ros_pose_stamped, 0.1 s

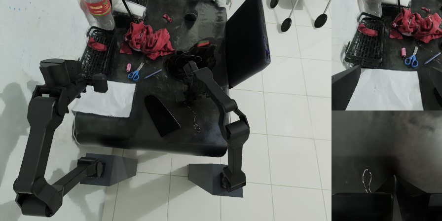R 392 -126 12, -1 1 -100, 28 -96 -1, 0. L 350 310 277, 77 0 -63, 0 -100 0, 86. Camera 50 -2 847, 31 1 -95, 8 -100 1
right_pose: {position: {x: 0.3924, y: -0.1257, z: 0.0124}, orientation: {x: -0.990, y: -0.139, z: 0.006, w: 0.004}}
right_gripper: {position: 0.0004}
left_pose: {position: {x: 0.3502, y: 0.3101, z: 0.2775}, orientation: {x: -0.903, y: -0.002, z: -0.429, w: 0.002}}
left_gripper: {position: 0.0860}

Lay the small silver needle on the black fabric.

right_pose: {position: {x: 0.3888, y: -0.1192, z: 0.0340}, orientation: {x: -0.990, y: -0.140, z: 0.006, w: 0.003}}
right_gripper: {position: 0.0000}
left_pose: {position: {x: 0.3502, y: 0.3103, z: 0.2777}, orientation: {x: -0.903, y: -0.002, z: -0.429, w: 0.002}}
